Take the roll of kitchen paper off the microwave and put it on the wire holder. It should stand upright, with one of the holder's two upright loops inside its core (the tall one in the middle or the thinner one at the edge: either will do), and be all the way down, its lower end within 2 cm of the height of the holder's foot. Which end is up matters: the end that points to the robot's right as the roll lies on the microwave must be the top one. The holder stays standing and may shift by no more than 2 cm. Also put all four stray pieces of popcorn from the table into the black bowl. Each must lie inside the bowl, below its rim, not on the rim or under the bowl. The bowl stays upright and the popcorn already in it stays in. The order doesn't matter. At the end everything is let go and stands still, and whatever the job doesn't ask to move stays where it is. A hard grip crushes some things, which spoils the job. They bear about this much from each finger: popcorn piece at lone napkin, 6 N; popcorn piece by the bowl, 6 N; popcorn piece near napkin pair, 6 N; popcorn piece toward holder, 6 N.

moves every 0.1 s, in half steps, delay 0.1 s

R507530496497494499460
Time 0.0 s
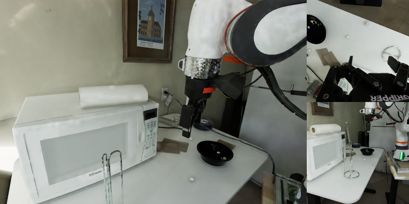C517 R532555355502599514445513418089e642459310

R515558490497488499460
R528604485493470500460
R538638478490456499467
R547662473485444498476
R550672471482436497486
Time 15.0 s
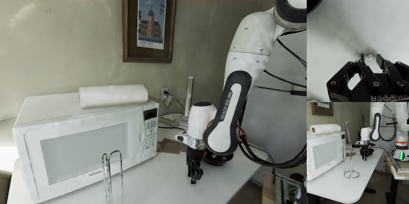C517 R548630385500600500508500400037e591466356

R500502500500500500483
R500502500500500500493
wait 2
R500470500
R500440500
R523398521
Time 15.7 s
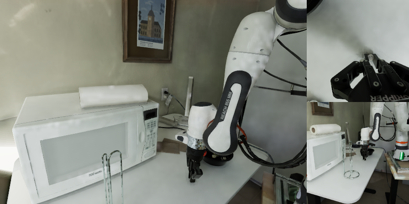C517 R548629385500600500508500400020e592465355

R551364539
R553382535
R548414517
R535452492
R525478477
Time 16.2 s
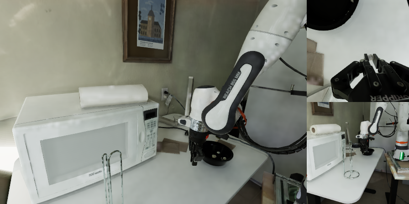C517 R551614393500600502507502400020e604458346

R520490475
R515492486
R510490496
R506490501
R501494502
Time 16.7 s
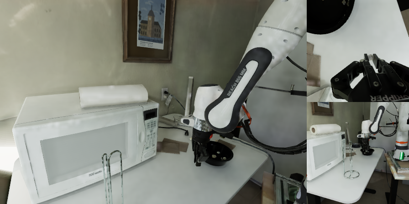C517 R554612390500600500508500400020e607457343

hold
hold
hold
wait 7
R524502527
R552502552
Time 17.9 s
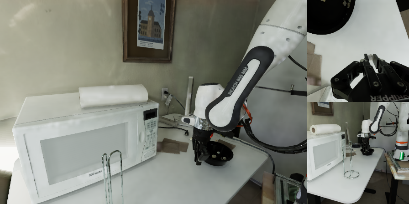C517 R554611390500600500508500400020e608457343

R589500588
R615500610
R627500621
R627498625
R618506622
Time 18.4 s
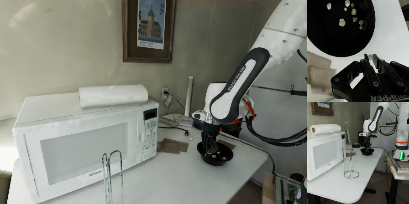C517 R571611406500600500507500400020e612457346

R610518617
R588544598
R568566580
R542574559
R524576546
